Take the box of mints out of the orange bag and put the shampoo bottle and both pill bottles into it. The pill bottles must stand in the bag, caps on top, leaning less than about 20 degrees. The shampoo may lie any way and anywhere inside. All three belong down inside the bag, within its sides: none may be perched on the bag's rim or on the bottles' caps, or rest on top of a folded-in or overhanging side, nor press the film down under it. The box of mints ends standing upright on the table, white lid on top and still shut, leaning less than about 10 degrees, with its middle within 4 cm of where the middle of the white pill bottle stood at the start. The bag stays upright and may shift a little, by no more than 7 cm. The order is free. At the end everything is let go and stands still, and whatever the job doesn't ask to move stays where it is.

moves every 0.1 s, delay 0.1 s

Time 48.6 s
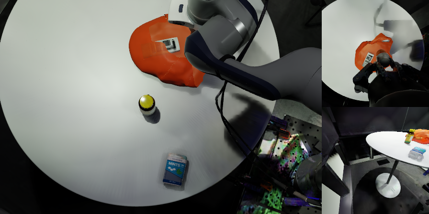C579 R533834358501600499559499419040e609730274

R495536500
R496530501
R496526502
R496520502
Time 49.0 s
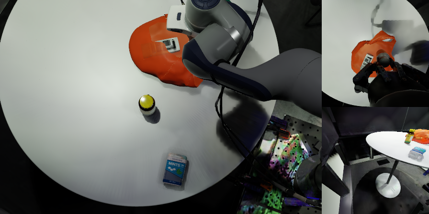C579 R533844358501600499558499419040e606732276

R496517502
R496515502
R496515503
R496515503
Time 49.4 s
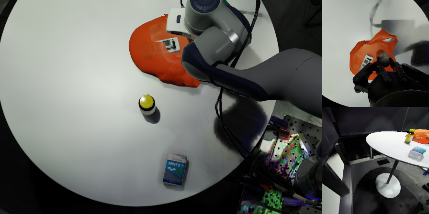C579 R533848357501600499558499419040e605732277

R496516503
R497515503
R497512503
R497509503
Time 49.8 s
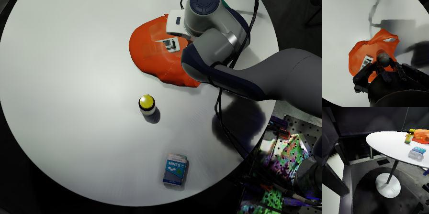C579 R533851357501600499558499418040e604733277

R497506503
R497505502
R497504502
R498503501
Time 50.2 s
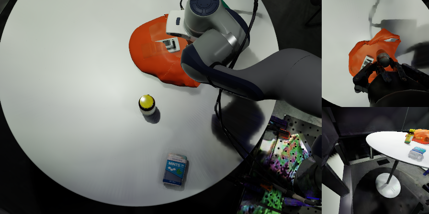C579 R532852358500600500558500419040e603733278

R499502500
hold
hold
hold
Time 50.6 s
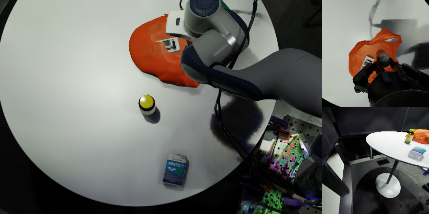C579 R532852358500600500559500419040e603733278

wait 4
R501499500500501500515
R501499500500501500515
R501499500500501500515
R501499500500501499509
